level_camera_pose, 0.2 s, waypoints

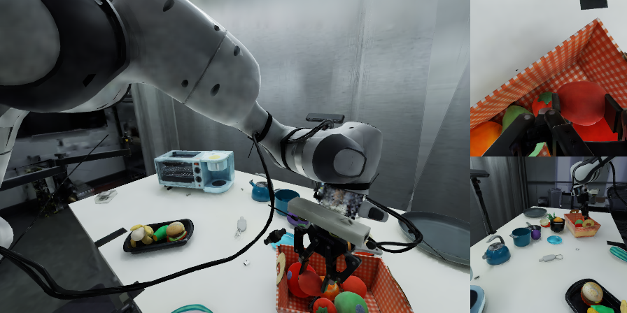R 148 396 330, -31 93 -18, -65 -8 75, 48. Camera 515, -2 29 96, 100 7 0
R537599333469593482435492575048

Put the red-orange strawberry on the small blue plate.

R537594333468593483435491575007
